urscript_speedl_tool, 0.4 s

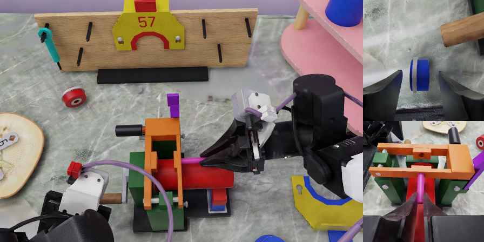R 38 542 248, -99 16 -5, -5 -3 100, 9. L -191 646 154, 3 76 65, 96 17 -24, 55. Camera 706, -1 86 51, 100 1 0

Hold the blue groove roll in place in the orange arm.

speedl(in_tool([0.000, 0.000, 0.000, 0.00, 0.00, 0.00]), a=5) # right
rq_move(255) # right
speedl(in_tool([0.001, -0.005, -0.004, 0.02, -0.01, -0.01]), a=5) # left
rq_move(209) # left
